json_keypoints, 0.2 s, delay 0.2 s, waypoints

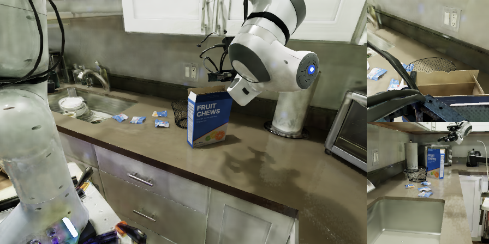R 568 -89 322, 41 87 -26, 91 -43 1, 88. Camera -20 -494 498, 63 63 -46, 71 -70 1
{"arm": {"points": [518.9, -193.5, 352.3, 519.6, -65.7, 321.2, 617.2, -111.5, 322.1]}}

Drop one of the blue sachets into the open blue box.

{"arm": {"points": [516.6, -192.6, 355.5, 517.2, -65.0, 323.7, 614.4, -110.7, 323.7]}}
